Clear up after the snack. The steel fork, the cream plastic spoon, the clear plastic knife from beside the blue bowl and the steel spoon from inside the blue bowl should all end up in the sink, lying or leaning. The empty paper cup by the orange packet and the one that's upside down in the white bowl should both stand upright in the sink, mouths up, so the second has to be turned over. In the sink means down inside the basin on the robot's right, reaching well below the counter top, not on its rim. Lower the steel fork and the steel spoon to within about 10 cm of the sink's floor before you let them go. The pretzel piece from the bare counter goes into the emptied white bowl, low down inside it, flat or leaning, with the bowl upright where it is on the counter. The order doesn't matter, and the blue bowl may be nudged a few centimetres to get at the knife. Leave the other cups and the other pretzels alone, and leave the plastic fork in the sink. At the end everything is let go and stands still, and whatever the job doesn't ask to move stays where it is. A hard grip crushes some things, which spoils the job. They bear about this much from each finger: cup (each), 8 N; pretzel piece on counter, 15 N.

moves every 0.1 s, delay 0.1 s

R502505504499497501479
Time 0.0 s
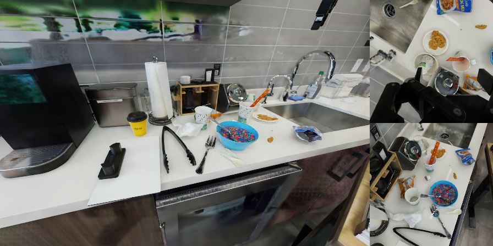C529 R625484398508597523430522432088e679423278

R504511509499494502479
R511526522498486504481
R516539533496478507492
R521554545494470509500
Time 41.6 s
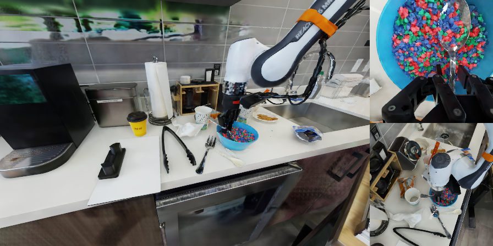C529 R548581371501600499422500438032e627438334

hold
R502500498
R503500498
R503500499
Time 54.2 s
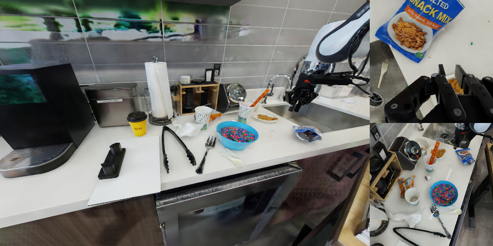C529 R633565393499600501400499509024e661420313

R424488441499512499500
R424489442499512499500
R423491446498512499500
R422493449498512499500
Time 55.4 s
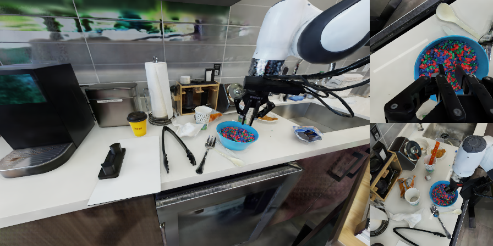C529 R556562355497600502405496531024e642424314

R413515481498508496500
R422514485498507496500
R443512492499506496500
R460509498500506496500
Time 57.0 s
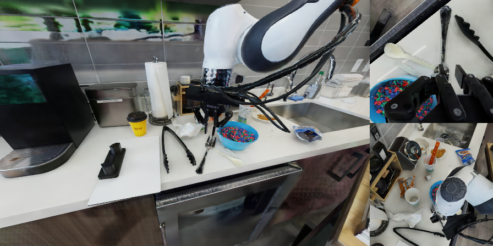C529 R523567347500600500408500539024e621438325

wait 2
R500506499
R500511498
R498527496
R496540494500501501500
R493549495
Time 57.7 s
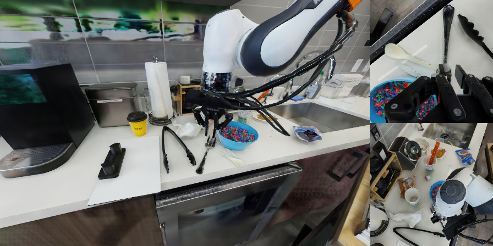C529 R524571346502600500408501539024e619439326

R492553496
R492548498
R492541500
R492528501
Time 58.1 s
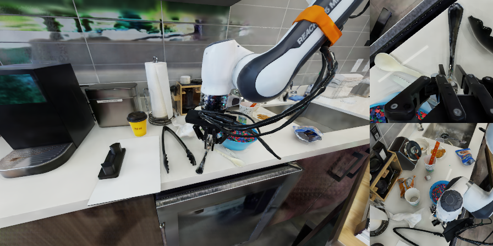C529 R524585345502600500408502539024e613446328

R493518501
R493509501
R495506500
R495504499
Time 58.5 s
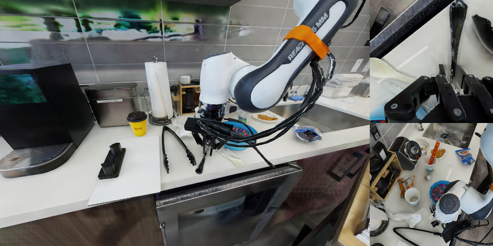C529 R523591345502600500408502539024e610449329

R495502499
R495501500
R496500500
R497501500
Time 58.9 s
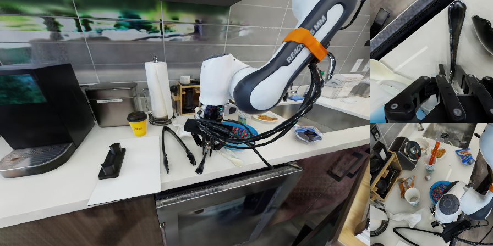C529 R522591345501600500408501540024e610450330

hold
hold
hold
R502500499
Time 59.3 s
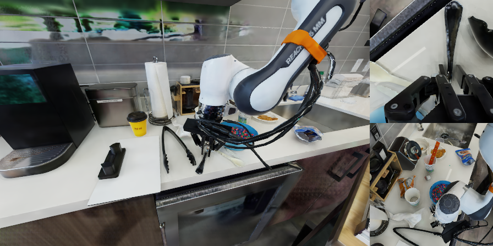C529 R521592345500600500408500540024e609450330

R502499499
R502499499
R502499499
R502499500
R501498500
R501498500
R501498500
R501498500
R501498500
R501498500
R501498500
R501498500
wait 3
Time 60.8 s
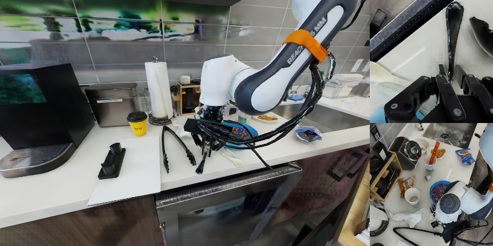C529 R522592345500600500408500540024e610450330

hold
hold
hold
R500500500500500500476
R500500500500500500476
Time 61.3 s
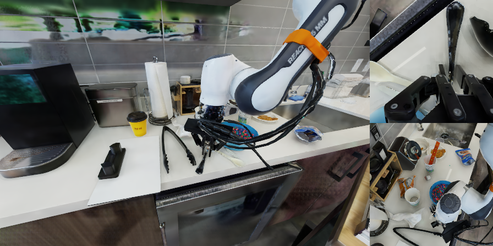C529 R522591345500600500408500540023e610450330

R500500500500500500479
R500500500500500500489
R500500500500500500491
R500500500500500500491
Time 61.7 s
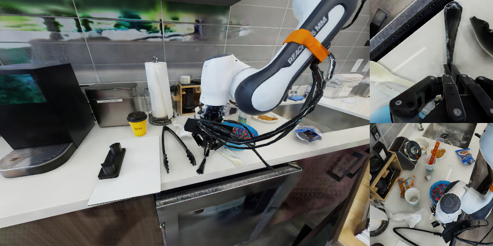C529 R522591345500600500408500540009e610450330

R500500500500500500491
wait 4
R498495500
R497490500
R495480500
R495470500
R495459499
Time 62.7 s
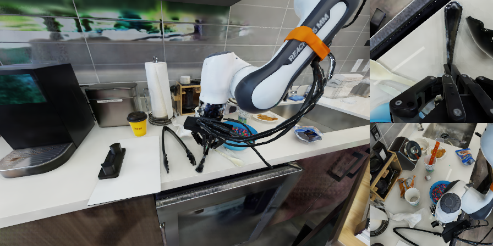C529 R521589346499600501408498540009e611448329

R496451497
R498450495
R500453494497499498491
R502463495497499498491
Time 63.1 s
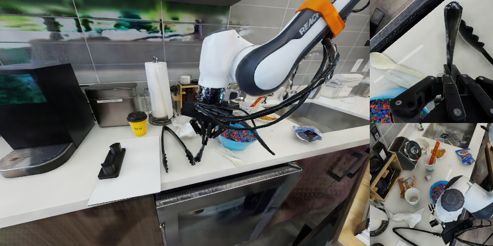C529 R519575346498600503409497541009e615443326

R503472495497498498491
R503483496497498498491
R503492496496498498491
R503497496496498498491
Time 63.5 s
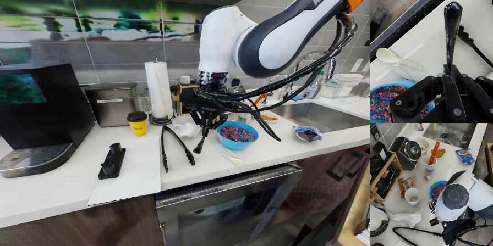C529 R519568346499600504409497542009e618439324

R503499496496498499491
R502499496496498499491
R502499496496498499491
R501498497497498499491
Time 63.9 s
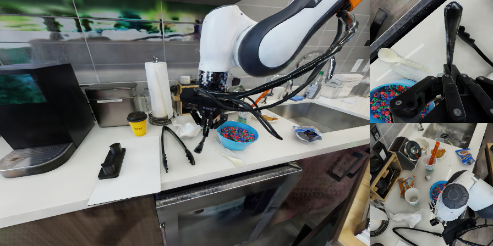C529 R520568346499600502409498541009e618439324

R500498498
R499498499
R498499499
R498499500
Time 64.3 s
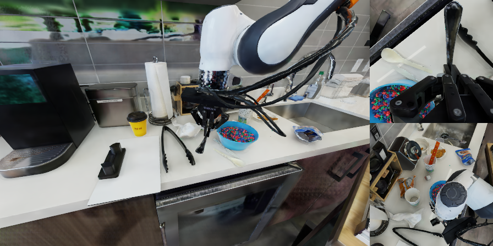C529 R520568345500600500408500540009e619439324

R498499501
hold
hold
hold
hold
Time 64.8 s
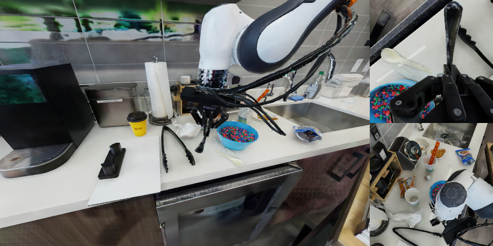C529 R520567345500600500408500540009e619439324

hold
R508500502
R516498504500498500491
R539494510500496500491
R561489515500494500491
R582485521501492501491
R594481523501491502491
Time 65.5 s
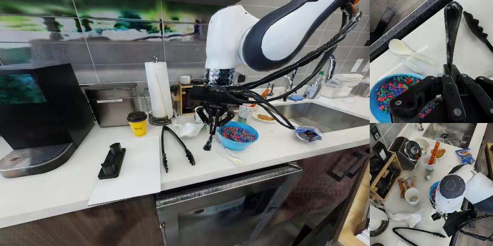C529 R528567349502600499407502536009e623436324

R601483524502491502491
R603485525502491503491
R602490527503491503491
R601493530503491503491
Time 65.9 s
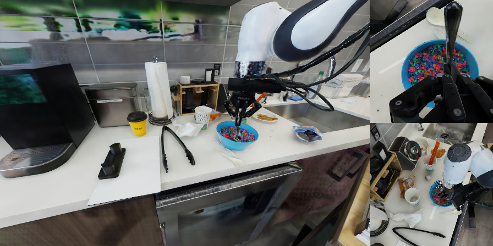C529 R555563358502600497404503528009e638427319

R599496534504491503491
R597498536503492503491
R595499537503492503491
R594499537503492503491
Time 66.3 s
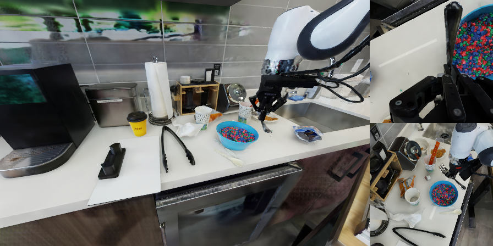C529 R584563368502600497402503520009e650422312

R592500537504492503491
R591500537504492502491
R589500537504492502491
R589500537504491502491
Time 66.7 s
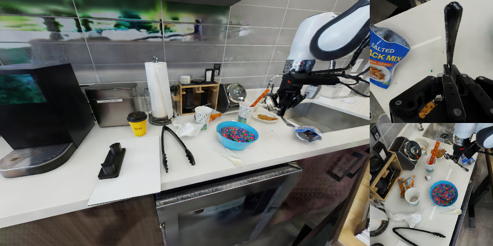C529 R611564380501600497401501513009e658420309

R589501539504491501491
R590502539504490501491
R588508540504491500491
R585514542503492499491
